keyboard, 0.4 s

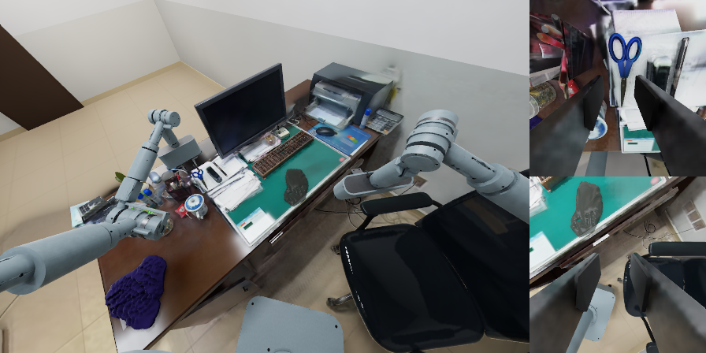R 215 535 297, -4 94 33, 99 0 12, 36. L -423 644 535, 0 100 -1, 80 1 60, 39. Base. Head 14 54. Camera 777, -9 80 59, 99 12 0

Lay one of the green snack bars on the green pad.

R> x1 L> a75 r51 s29 i3 q9 j1 z7
